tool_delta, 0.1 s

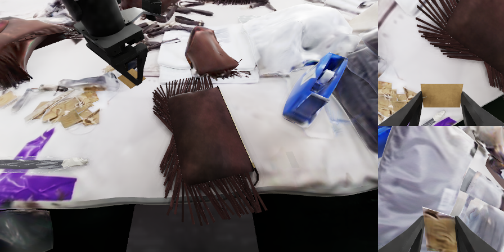R 596 85 237, 6 90 43, 84 -28 46, 38. L -122 199 247, 5 100 3, 73 -2 -68, 48. Base. Camera 336, 0 86 52, 100 0 0

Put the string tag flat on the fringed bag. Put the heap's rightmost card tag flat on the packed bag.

R500500500500500500497 L500500500500500500497 B497491498
